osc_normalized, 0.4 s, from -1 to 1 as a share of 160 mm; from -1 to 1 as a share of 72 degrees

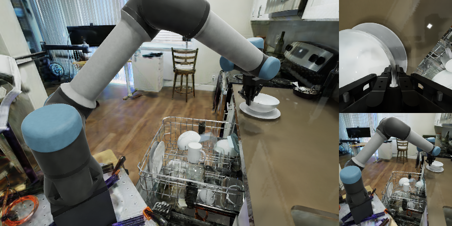R 817 -43 76, 21 -7 -98, -93 30 -22, 8. Camera 32 -425 435, 51 71 -49, 81 -58 1

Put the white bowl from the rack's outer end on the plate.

[0.002, -0.001, 0.001, 0.000, 0.000, 0.000, 0.99]
